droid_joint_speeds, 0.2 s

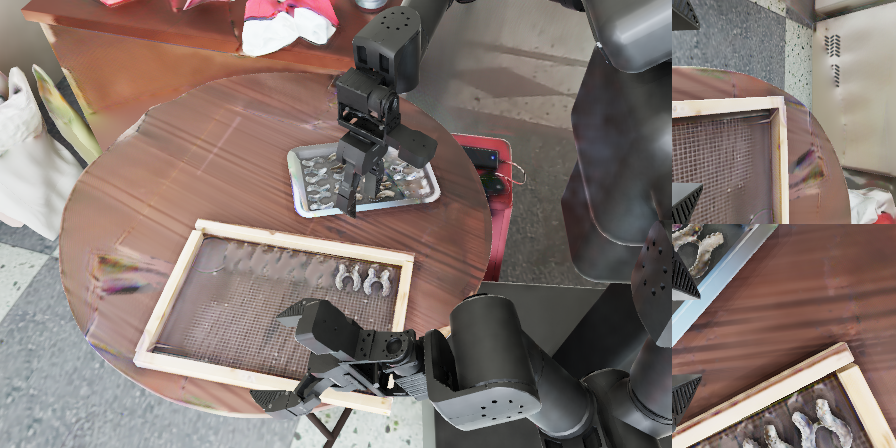R joints -68 -55 87 -123 17 15 84, 356 -135 66, 0 0 -100, 55 84 0, 60. L joints 3 8 5 -146 -1 82 -17, 480 222 133, 80 -14 -59, -17 -99 2, 108. Camera 347 520 846, 5 -61 -79, -100 -8 0

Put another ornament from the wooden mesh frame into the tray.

[-0.09, 0.43, 0.08, 0.29, 0.06, -0.37, 0.04, 0.45, 0.00, 0.00, 0.00, 0.00, 0.00, 0.00, 0.00, 0.00]
